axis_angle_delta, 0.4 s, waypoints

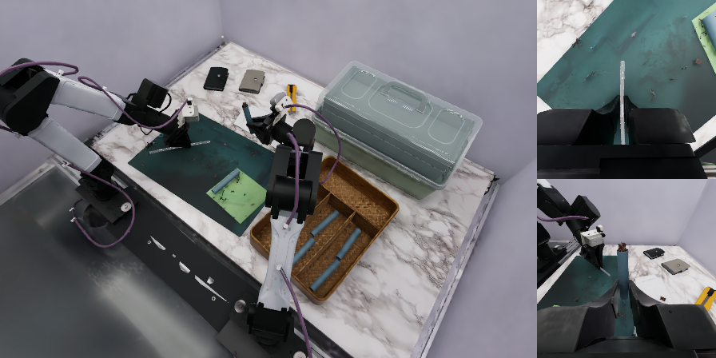R 400 70 139, -4 99 12, 100 4 2, 17. L 280 251 22, 54 -45 -72, -63 -78 2, 6. Camera -58 -349 831, 41 32 -85, 62 -79 0

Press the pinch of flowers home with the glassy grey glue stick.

right position: 0.0 0.0 0.0; rotation: -0.46 0.88 0.05 0.1; gripper: 0.9
left position: -0.2 0.0 2.7; rotation: 0.76 -0.07 -0.64 3.6; gripper: 0.0
